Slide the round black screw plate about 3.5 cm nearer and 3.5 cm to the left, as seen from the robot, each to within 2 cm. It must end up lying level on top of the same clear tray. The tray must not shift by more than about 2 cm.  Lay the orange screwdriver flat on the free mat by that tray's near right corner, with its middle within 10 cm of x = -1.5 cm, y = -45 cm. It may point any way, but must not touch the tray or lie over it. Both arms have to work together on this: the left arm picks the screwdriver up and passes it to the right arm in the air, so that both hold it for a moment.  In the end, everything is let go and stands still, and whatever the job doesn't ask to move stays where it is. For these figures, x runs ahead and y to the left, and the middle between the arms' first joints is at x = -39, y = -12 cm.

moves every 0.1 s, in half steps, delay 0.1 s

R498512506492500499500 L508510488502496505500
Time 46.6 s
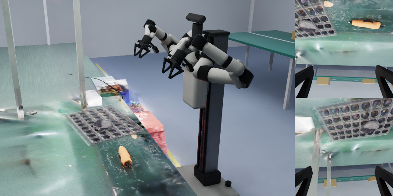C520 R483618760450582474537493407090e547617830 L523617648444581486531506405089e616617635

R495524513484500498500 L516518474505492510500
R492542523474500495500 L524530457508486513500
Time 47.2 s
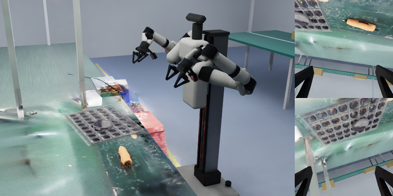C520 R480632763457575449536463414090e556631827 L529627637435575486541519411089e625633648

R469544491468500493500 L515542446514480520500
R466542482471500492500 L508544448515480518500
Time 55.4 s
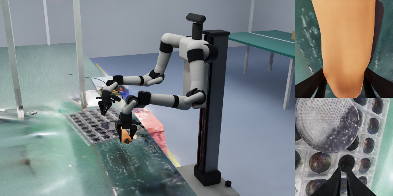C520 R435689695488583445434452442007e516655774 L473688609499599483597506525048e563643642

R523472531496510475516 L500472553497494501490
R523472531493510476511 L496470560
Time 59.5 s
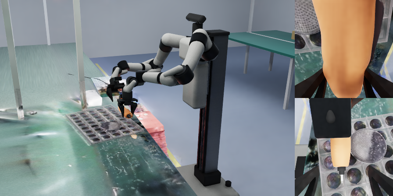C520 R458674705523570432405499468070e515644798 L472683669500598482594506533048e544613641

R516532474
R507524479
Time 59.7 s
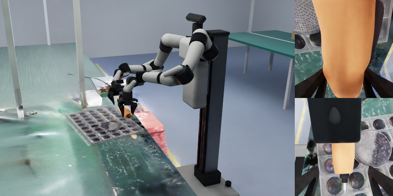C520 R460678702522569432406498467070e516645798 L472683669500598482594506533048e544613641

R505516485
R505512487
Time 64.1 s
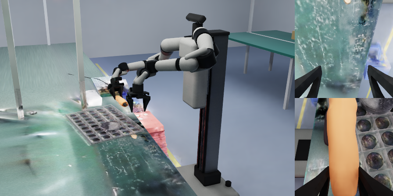C520 R453684747522569431406497467038e526637816 L487663640500598481594506533066e568590627

R496514577e502466524
R496514577501500496490e496460524 Le497486503
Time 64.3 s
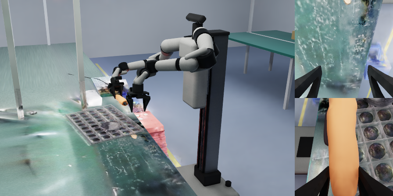C520 R453685754522569431406497466038e527635818 L487663640500598482594506532066e568589627

R493516578 Le497486503
R492516576 L498496495
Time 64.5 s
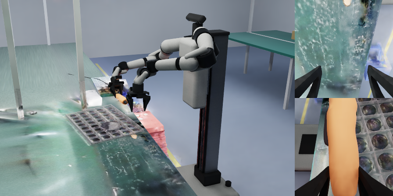C520 R452687761523570432406498466038e526632820 L488663641500598482595506532066e568589627

R495516575 L498500495
R492516576503502499490e489474507
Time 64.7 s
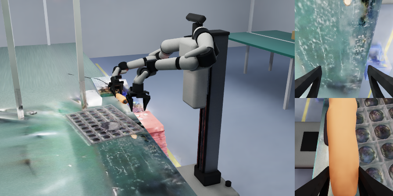C520 R452688767523569432406498466038e526631821 L487662641499598482595507532066e568588628

R494522576e482472504
R494524572503500497490
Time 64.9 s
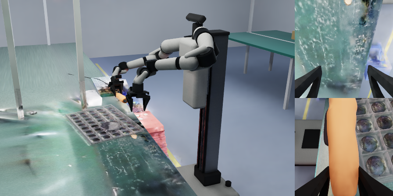C520 R452690775524570432406499466038e525630821 L487662640499598482594506532066e568588628

R488530564
R490538552
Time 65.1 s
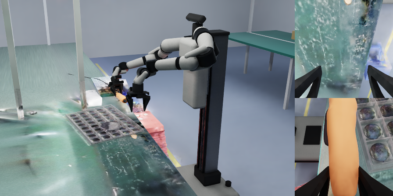C520 R450692782524570433406499466038e523630819 L487663640500598482595506532066e568588628

R498532529e474494482
R498530516e472488484
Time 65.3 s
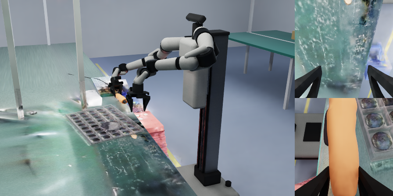C520 R451697785525569433406501466038e521631817 L487662640499598481594507532066e568588628

R490524516
R483520519
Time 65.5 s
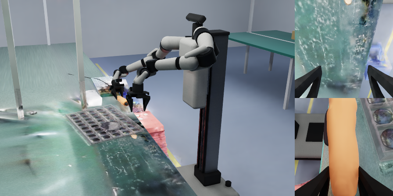C520 R450700786524570432406500466038e519631815 L487663640499598482595507532066e568588628

R496522511
R500516506e478492484 Le497490503
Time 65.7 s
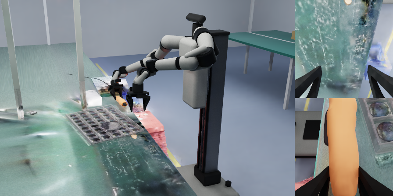C520 R450702787524570432406500466038e517631813 L487663640499598482595506532066e568588628

R497512508e476486485 Le497490503
R491506507 L498496499
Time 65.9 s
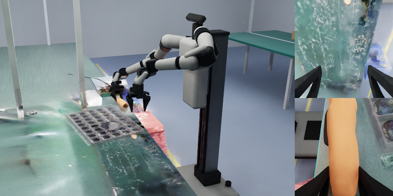C520 R451704787526569433406501465038e515631812 L488663640500598482595506532066e568587628

R489506507 L497496501
R497512503
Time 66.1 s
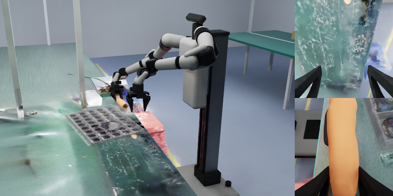C520 R450704787525570433406500466038e514631811 L487663640500598482595506532066e568587628

R501516504e480498478
R499514508e476496477
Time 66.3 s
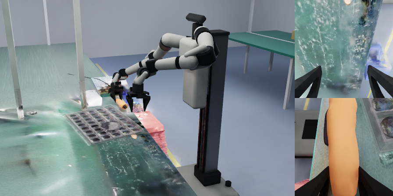C520 R450706787524569432406500466038e513631809 L487663640500598482595506532066e568587628

R496506505
R497502503
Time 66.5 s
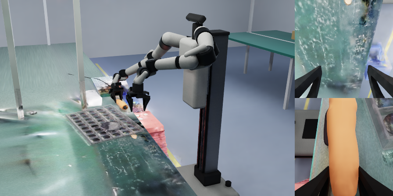C520 R449706787524570432406499466038e511631807 L487662640499598482595507532066e567587628

R501502504
R499502508
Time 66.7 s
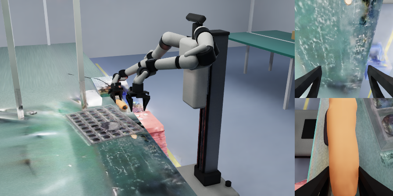C520 R449707787524569432406499466038e511631807 L487662640499598482595507532066e567587628

R502504507
R501502509
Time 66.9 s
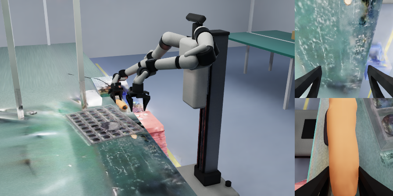C520 R449707787524569432406499466038e511631807 L487662640500598482595506532066e567587628

R502502507
R502504505
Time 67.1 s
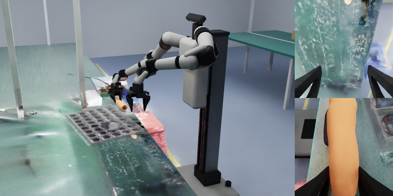C520 R449707787524569432406499466038e511631807 L487662640499598482595506532066e567587628

R502502505
R501502503
R503502503
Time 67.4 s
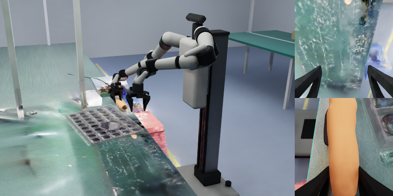C520 R449706788524570432406499466038e511631807 L487662640499598482595506532066e567587628

R502502501
hold
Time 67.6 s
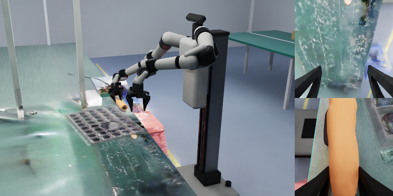C520 R449706788524570432406499466038e511631807 L487662640499598482595506532066e567587628

R501502498501500498521
R501502498501500498521
R500502500500500500520
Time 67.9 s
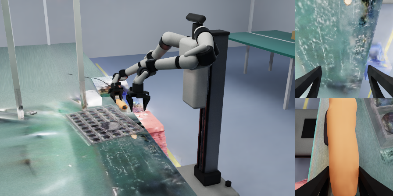C520 R449706788524570432406500467054e511631807 L487662640499598482595506532066e567587628

hold
hold
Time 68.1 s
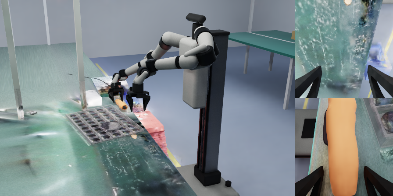C520 R449707788524570432406500467058e511631807 L487662640499598482595506532066e567587628

hold
hold
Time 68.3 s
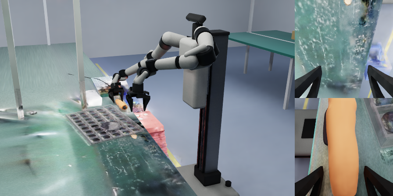C520 R449707788524570432406500467058e511631807 L487662640499598482595506532066e567587628

R500486500
R499472502
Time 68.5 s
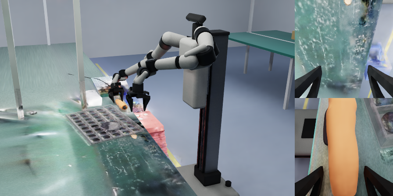C520 R450706788525569432406500466058e511630808 L487662640499598482595506532066e567587628

R498454506
R498446512
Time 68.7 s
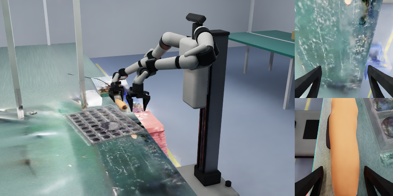C520 R449702787525569432406500465058e512626811 L487662640499598482595506532066e567587628

R500442511
R503444510
